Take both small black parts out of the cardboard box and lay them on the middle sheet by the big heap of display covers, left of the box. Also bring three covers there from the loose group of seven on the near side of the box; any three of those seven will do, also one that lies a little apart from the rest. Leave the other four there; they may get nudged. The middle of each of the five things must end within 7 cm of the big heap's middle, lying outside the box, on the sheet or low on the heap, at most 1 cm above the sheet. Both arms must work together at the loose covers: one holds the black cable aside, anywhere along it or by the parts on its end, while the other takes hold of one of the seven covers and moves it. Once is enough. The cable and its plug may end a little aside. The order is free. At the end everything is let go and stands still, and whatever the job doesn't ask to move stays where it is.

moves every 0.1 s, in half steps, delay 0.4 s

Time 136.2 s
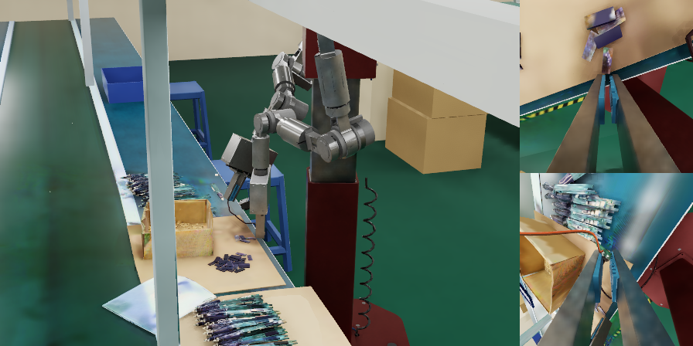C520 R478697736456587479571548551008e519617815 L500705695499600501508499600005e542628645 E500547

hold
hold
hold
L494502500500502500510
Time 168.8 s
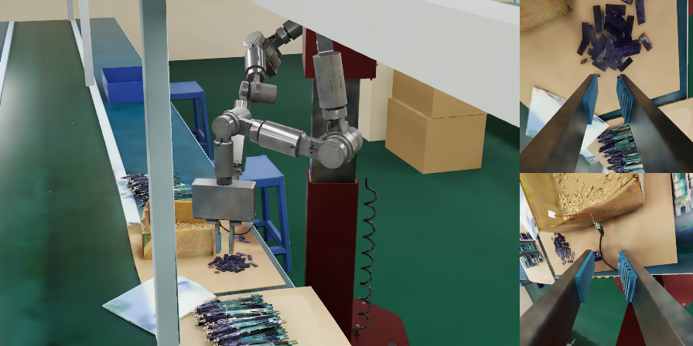C520 R481689715489587453504548588027e498601811 L480695648500600501599501486022e541626631 E500547

R502494506e508512510
R502496506
R500496506
R500498504
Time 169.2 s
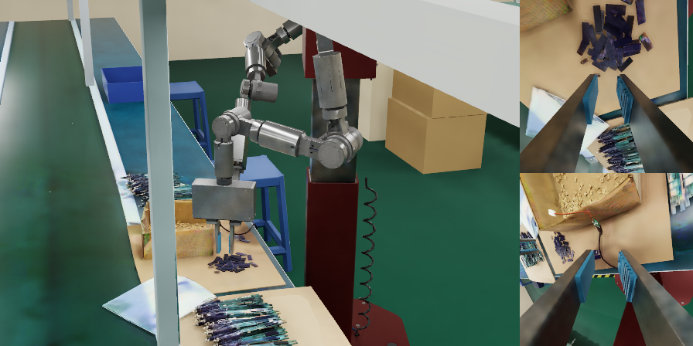C520 R481688716489587453505548587027e498601813 L480695648500600501599501486022e541626631 E500547

hold
hold
hold
hold
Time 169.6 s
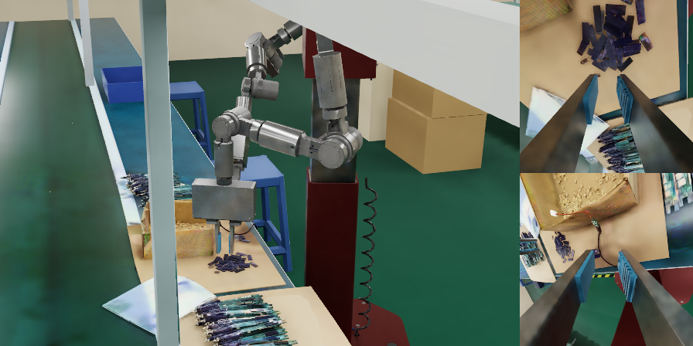C520 R482687717489587453505548588027e498602814 L480695648500600501599501486022e541626631 E500547

hold
hold
hold
hold
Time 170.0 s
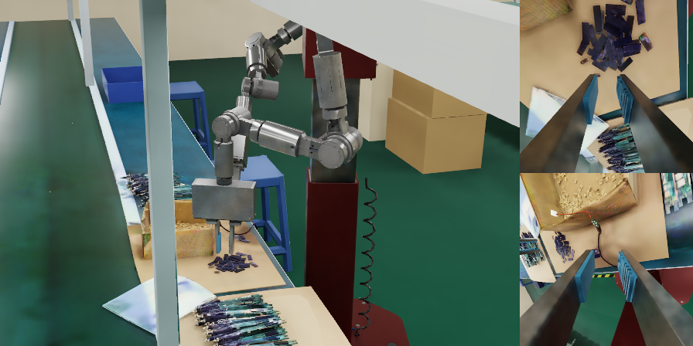C520 R482687717489587453505548588027e498602814 L480695648500600501599501486022e541626631 E500547

hold
hold
hold
hold
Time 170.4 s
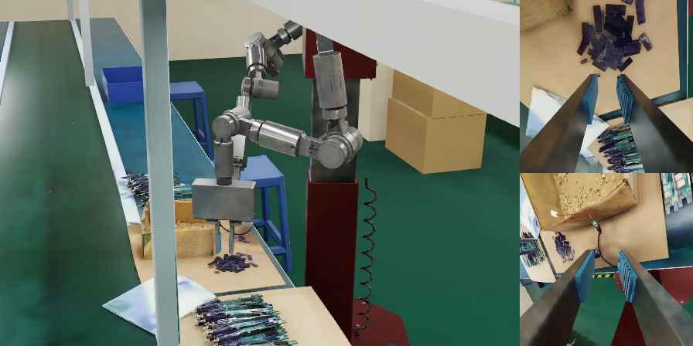C520 R482687717489587453505548588027e498602814 L480695648500600501599501486022e541626631 E500547

hold
hold
hold
hold
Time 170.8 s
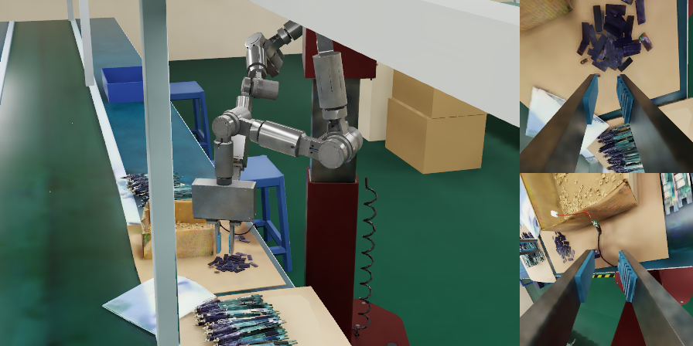C520 R482687717489587453505548588027e498602814 L480695648500600501599501486022e541626631 E500547

done
